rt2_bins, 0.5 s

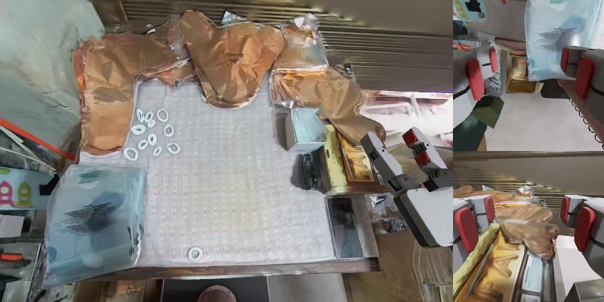R 545 -458 150, 98 11 -18, 10 -99 -4, 106. L 344 425 203, 1 0 -100, 4 -100 0, 105. Camera 329 0 623, 36 -6 -93, -4 -100 5

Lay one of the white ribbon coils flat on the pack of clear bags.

0 129 125 130 127 128 128 1 128 128 128 128 128 128 0
